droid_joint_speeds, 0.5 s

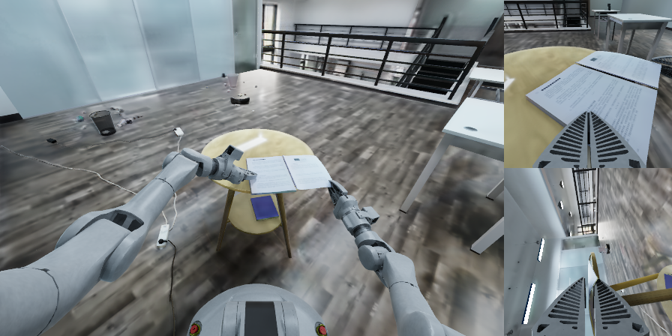R joints -61 -1 29 -56 77 -33 26, 557 -314 12, 99 12 0, -1 11 -99, 14. L joints 34 15 25 -63 -3 29 -42, 594 18 28, 54 -62 -57, -76 -64 -1, 0. Base. Camera -112 26 584, 81 0 -59, 1 -100 0

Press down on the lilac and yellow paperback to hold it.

[-0.06, 0.02, 0.01, -0.09, 0.02, -0.01, -0.03, 0.80, 0.02, 0.03, -0.01, -0.15, 0.00, 0.12, -0.01, 1.00, 0.000, 0.000, 0.000]
